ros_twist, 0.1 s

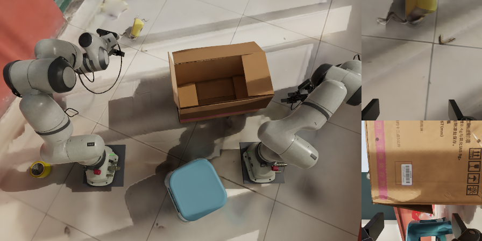R 328 -628 158, -5 100 0, 0 0 -100, 88. L 640 388 190, 41 -13 -90, -31 -95 0, 88. Camera -149 -8 1335, 29 0 -96, -2 -100 -1

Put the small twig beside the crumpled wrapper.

right_twist: {linear: {x: 0.000, y: 0.000, z: 0.000}, angular: {x: 0.00, y: 0.00, z: 0.00}}
right_gripper: {position: 0.088}
left_twist: {linear: {x: 0.005, y: -0.007, z: -0.001}, angular: {x: 0.00, y: 0.00, z: 0.00}}
left_gripper: {position: 0.088}
